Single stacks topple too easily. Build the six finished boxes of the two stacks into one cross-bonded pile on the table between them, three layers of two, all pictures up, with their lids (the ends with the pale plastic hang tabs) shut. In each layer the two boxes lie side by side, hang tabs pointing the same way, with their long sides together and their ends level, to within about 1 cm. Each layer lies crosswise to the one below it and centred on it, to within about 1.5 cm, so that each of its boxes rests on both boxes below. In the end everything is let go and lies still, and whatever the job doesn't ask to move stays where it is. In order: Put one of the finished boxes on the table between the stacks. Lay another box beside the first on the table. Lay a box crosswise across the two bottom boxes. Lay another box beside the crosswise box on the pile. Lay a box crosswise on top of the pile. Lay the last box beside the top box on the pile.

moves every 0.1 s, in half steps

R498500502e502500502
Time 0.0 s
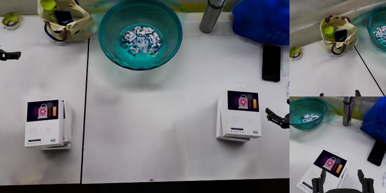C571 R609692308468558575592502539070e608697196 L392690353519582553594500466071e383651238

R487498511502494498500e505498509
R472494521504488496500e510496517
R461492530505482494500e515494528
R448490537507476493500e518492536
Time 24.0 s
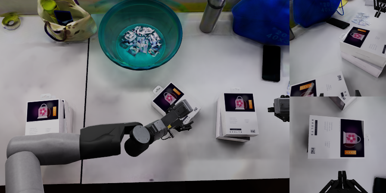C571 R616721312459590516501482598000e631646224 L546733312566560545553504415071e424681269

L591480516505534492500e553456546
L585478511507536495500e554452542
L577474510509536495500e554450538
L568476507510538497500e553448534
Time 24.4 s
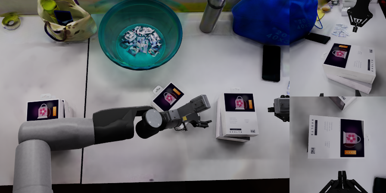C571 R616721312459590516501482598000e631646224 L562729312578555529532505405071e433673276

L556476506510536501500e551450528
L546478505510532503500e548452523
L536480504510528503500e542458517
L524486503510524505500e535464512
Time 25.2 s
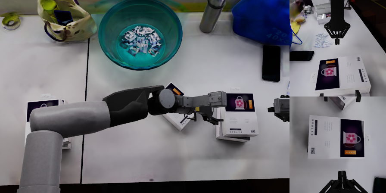C571 R616721312459590516501482598000e631646224 L574722313583555507500513401071e446660282

hold
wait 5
R500512500 L502512498
R500524502 L506522499
R500534498 L506532497
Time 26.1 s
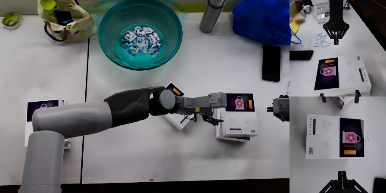C571 R616724313459590517501481598000e631646225 L575725313583555507499514401071e447661282

R498534498 L506532497
R498534498496498498500 L506534497
R498526498 L504526498
R498526496 L504526498e505528492
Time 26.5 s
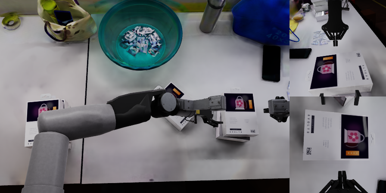C571 R615729314460590516500482598000e630646228 L576730312583556507499514401071e450664281

R498530496 L506528499e507532491
R497534494 L508530497
R497532494 L510528497
R494530495 L510530499
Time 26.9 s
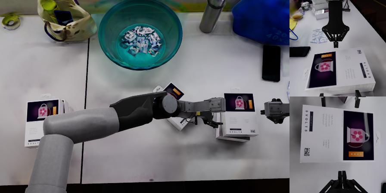C571 R615735313460590516500482598000e630646229 L577735312583555507499514401071e452669280

R494530495 L512530497
R494520495 L508520497
R497512494 L508512497e507520493
R494508497 L510508499e507522491
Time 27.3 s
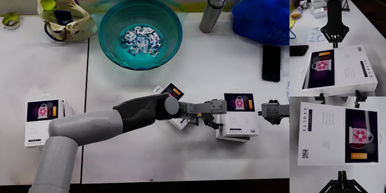C571 R614738313460590516500483598000e630647230 L579739312583556507499514401071e454672279

R494506497 L512502499
R492504495 L510500497
R486502497500500502500 L513496495
R478500498502498504500 L513494493500500498500
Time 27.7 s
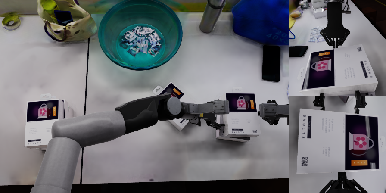C571 R612738313460590516501482598000e630647230 L581739312583556507499514401071e456673278

R486498499 L511494495
R482498498 L511492493500502496500
R474496499500496504500 L517488490e503516492
R474496499500494504500 L517488490e503518492
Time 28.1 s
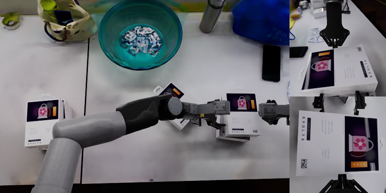C571 R612738314460590517501482598000e630647230 L581739312583556507499515401071e456674278

R474488499502494504500 L515478490497500494500
R474478499502494504500 L513470489499502494500
R476454499500494504500 L515444490
R478436500502496504500 L515422492
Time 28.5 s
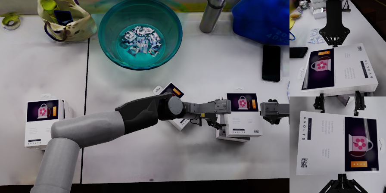C571 R612733313460590515501484599000e630646228 L581735312582556507499514401071e455674278

R477454504504496504500 L515436494501500494500
R477480504504494504500 L515464494501502494500
R478496500500494504500 L515480492501502494500
R478496500500494504500 L515480492501502494500
